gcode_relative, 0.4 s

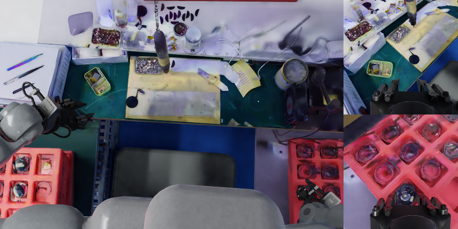R 128 -465 -56, 27 -22 -94, -64 -77 0, 45. L 330 278 174, 35 -35 -87, -71 -71 0, 39. Camera 113 11 1328, 19 1 -98, 6 -100 0

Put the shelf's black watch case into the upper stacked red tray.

T1 G91 G1 X0.2 Y0.0 Z0.5 A-0.1 B-0.1 C0.2 S59.9
T2 G91 G1 X0.0 Y0.0 Z0.0 A0.0 B0.0 C0.0 S40.0
